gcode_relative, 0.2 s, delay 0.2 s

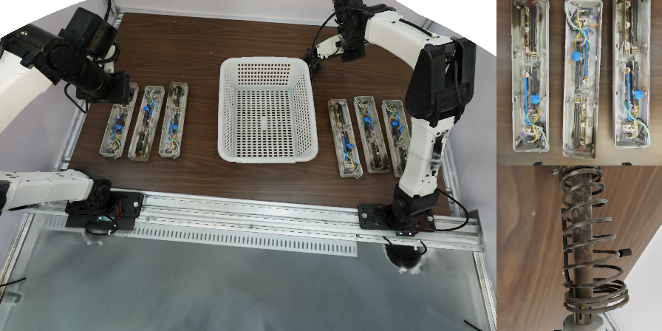R 507 -287 107, 53 -27 -80, 84 23 48, 23. L 213 329 207, 36 1 -93, 1 -100 -1, 44. Camera -201 4 776, 40 1 -92, 5 -100 1

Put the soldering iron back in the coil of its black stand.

T1 G91 G1 X-2.7 Y2.1 Z2.2 A0.0 B0.0 C0.0 S56.1
T2 G91 G1 X0.0 Y0.0 Z0.0 A0.0 B0.0 C0.0 S43.9
